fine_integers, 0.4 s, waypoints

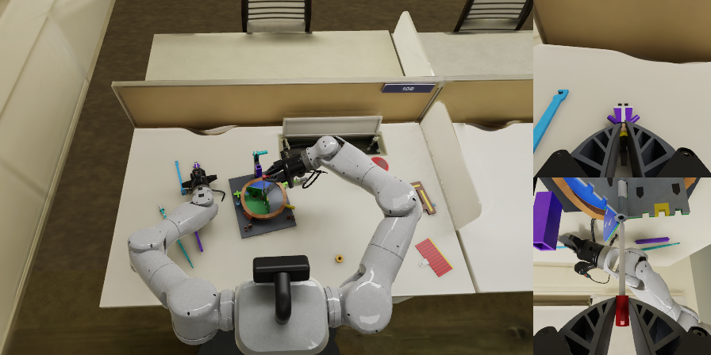R 474 16 228, -13 86 -49, -99 -14 0, 12. L 639 313 15, 88 24 -41, 27 -96 0, 12. Camera -106 45 1272, 48 -3 -87, -4 -100 1
47372,1586,22843,-17054,14719,9998,1173,63859,31305,1484,-24975,-3410,-16244,1175

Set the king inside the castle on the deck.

47498,1552,19852,-17035,14773,9951,798,63843,31299,1486,-24978,-3407,-16237,0
